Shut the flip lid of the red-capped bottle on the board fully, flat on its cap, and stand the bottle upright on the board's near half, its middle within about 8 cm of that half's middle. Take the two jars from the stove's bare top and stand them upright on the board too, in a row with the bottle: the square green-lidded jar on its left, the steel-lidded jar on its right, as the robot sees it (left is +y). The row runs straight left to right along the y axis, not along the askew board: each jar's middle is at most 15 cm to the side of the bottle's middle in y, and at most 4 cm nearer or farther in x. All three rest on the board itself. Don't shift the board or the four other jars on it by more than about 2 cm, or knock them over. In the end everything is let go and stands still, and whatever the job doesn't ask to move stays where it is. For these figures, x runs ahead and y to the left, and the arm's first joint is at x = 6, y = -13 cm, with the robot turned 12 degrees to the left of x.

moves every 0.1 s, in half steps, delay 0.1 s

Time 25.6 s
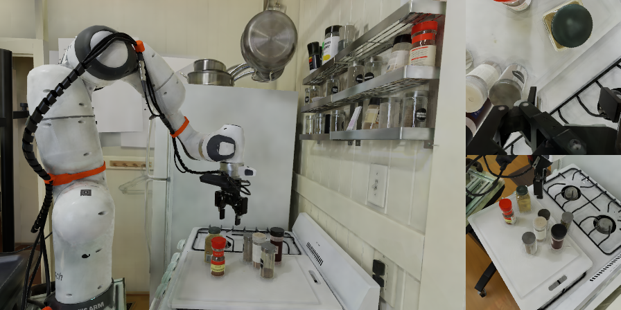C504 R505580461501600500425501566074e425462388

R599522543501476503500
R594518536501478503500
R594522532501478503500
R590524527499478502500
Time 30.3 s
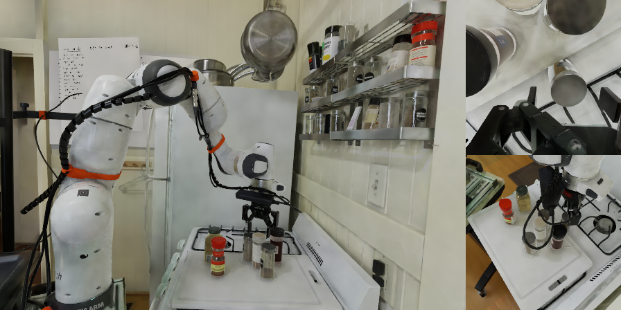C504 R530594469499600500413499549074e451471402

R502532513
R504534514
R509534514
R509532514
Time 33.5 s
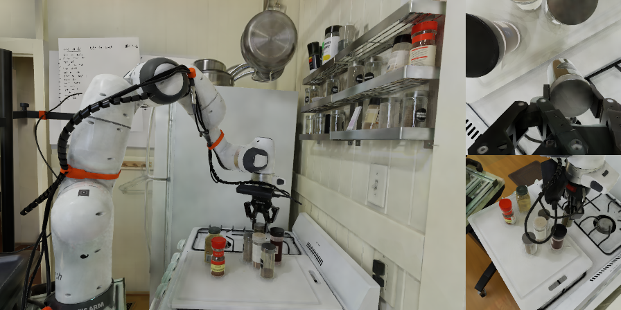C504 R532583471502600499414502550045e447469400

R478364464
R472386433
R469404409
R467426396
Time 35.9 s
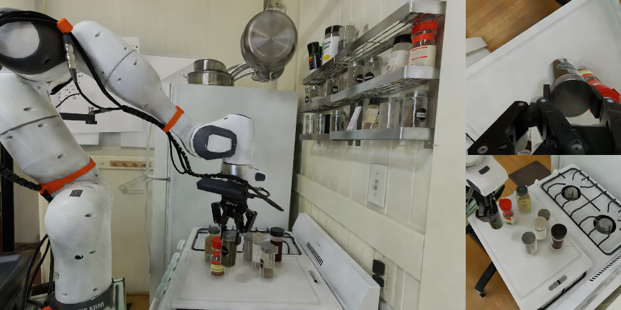C504 R503578412497600500414498551045e403464370

R491550466498496495490
R498542474498496495490
R505534478498496495490
R509530482500496496490
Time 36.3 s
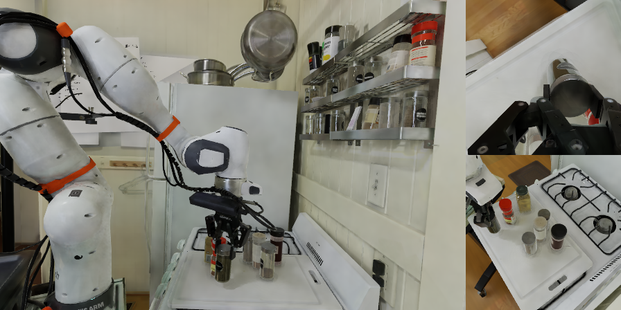C504 R500585409498600500414498551045e403464370

R511526483
R512524486
R512522486
R511520488
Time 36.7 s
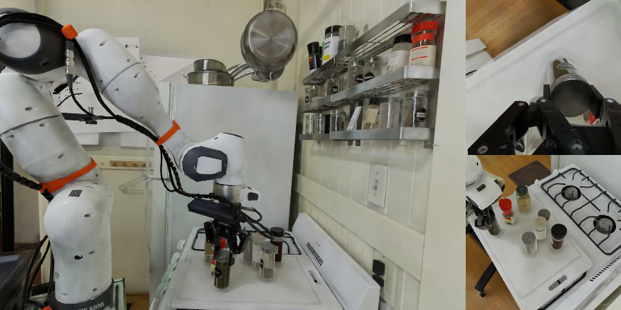C504 R500589409499600501414498551045e405464371

R511520488
R511514488
R511508488
R513504489
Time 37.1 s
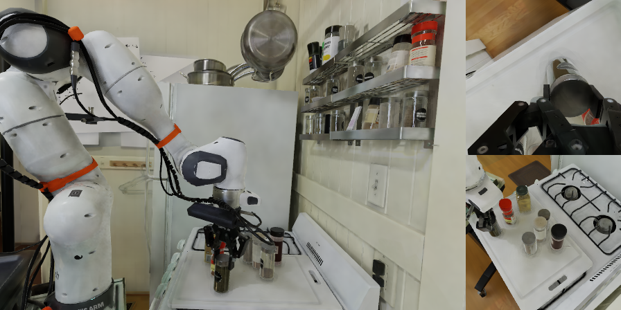C504 R500591409499600501414498551045e406463372

R511504488
R511504488
R506504489
R504504493
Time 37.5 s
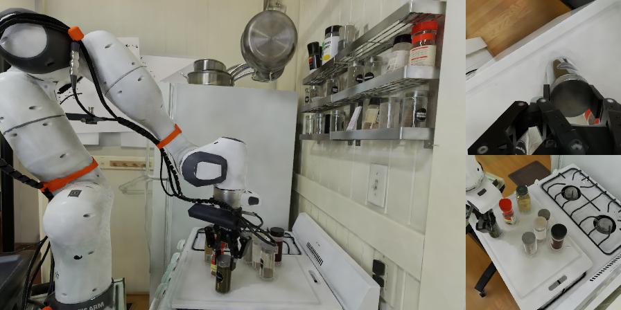C504 R501591408500600501413499550045e406463372

R503504495
R502504496
R500504496
R499504497
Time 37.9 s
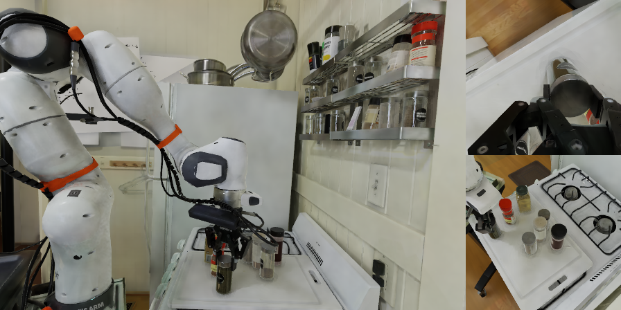C504 R502591407500600501413500549045e406463372

R499504497
R499504497
R498502499497500501529
R499500502497500501529
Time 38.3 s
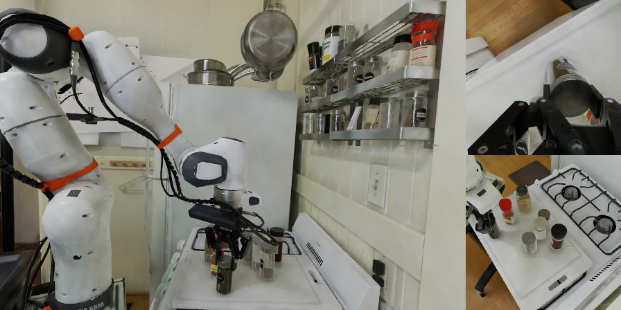C504 R502591407500600501413500549045e406463372

R499498502500502500529
R499496502500502500522
R502468505501502498512
R502440505
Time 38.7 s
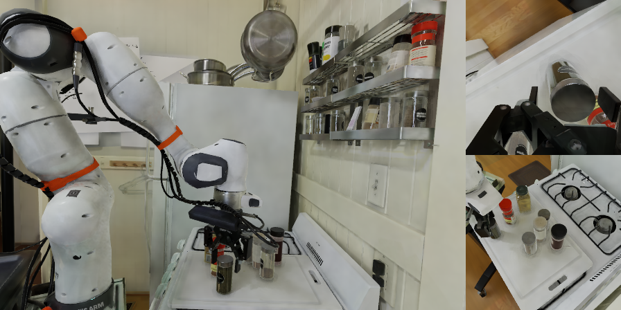C504 R501592407499600500413500549075e406463372

R502400505
R497368505
R495356504
R491358504
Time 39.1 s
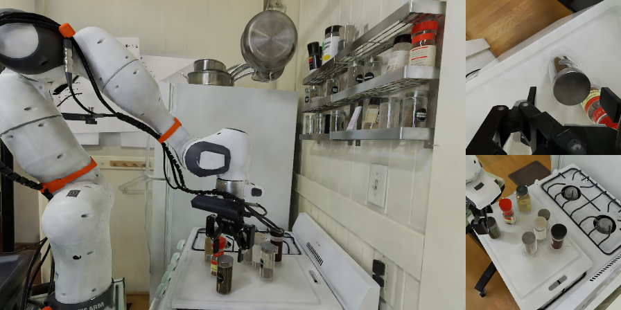C504 R503580407500600500413500549075e401464370

R489396503
R487434502
R486464504
R486478504
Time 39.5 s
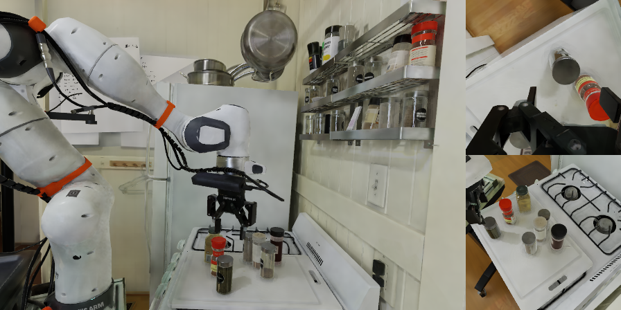C504 R503569407501600500413501549075e395467368

R489482503
R489482503
R491482504
R493484505
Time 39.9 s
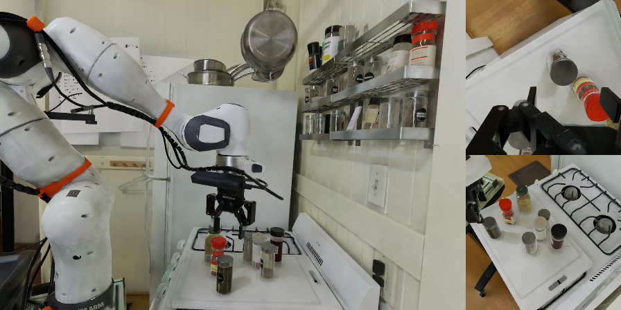C504 R502569407500600500413500549075e394467368

R494488506
R497494505
R497500505
R499502506
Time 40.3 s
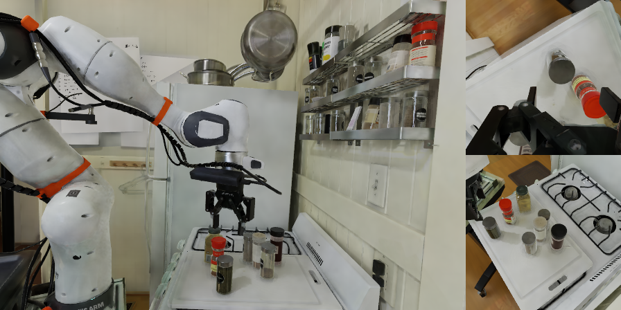C504 R502567407501600500413501549074e393467367

R499504506
R499504506
R499504506
R500504504
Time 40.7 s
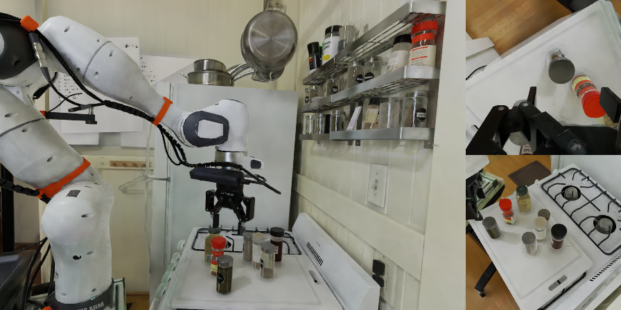C504 R502567407501600500413501550074e393467367

R501504503
R501504503
R502504501
hold
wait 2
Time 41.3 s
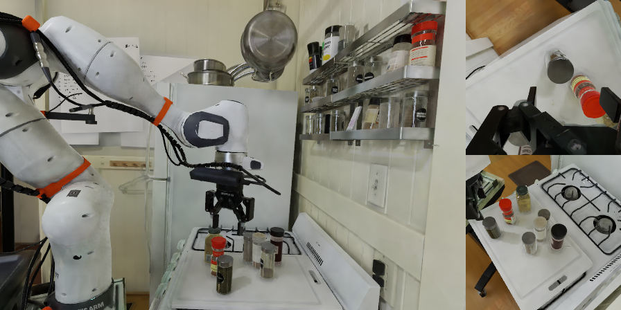C504 R501567407500600500413500550074e393467367

hold
hold
hold
hold
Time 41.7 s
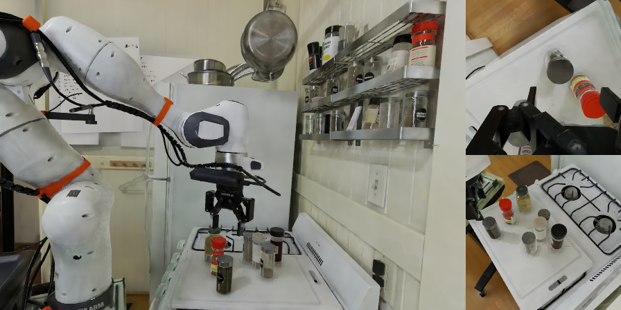C504 R501567407500600500413500550074e393467367

hold
hold
hold
hold
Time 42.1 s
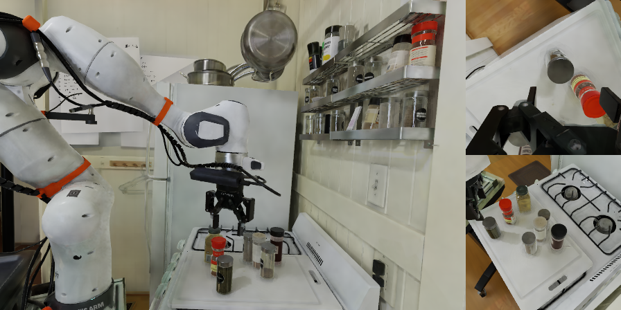C504 R502567407500600500413500550074e393467367

hold
hold
hold
hold
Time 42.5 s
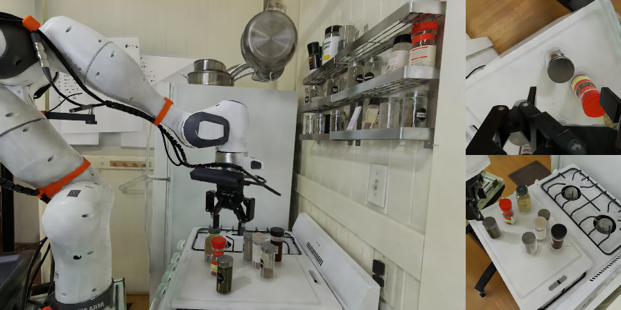C504 R502567407500600500413500550074e393467367

done
